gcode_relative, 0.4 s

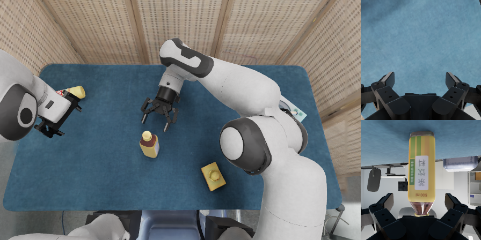R 411 106 137, -93 27 -26, -29 -96 0, 85. L 365 371 247, 0 0 -100, -93 36 0, 85. Camera 175 -10 863, 35 2 -94, 9 -100 1

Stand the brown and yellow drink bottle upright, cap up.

T1 G91 G1 X1.0 Y-0.3 Z0.8 A0.0 B0.0 C0.0 S84.7
T2 G91 G1 X0.0 Y0.0 Z0.0 A0.0 B0.0 C0.0 S84.6
